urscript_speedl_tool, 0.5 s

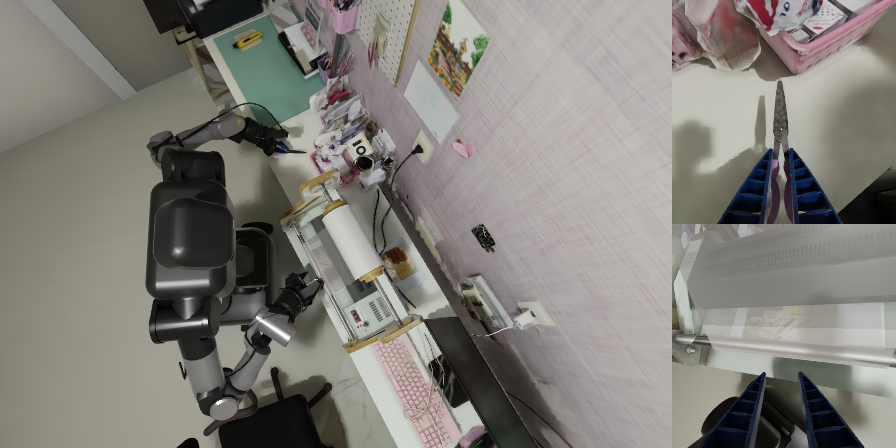R -101 1223 107, 31 76 57, 58 33 -74, 33. L -228 1363 680, 65 75 -5, -8 0 -100, 16. Camera 1426, 0 97 24, 100 0 0

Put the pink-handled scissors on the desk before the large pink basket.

speedl(in_tool([0.000, 0.000, 0.000, 0.00, 0.00, 0.00]), a=5) # right
rq_move(174) # right
speedl(in_tool([0.032, 0.218, 0.146, -0.19, 0.00, 0.25]), a=5) # left
rq_move(255) # left
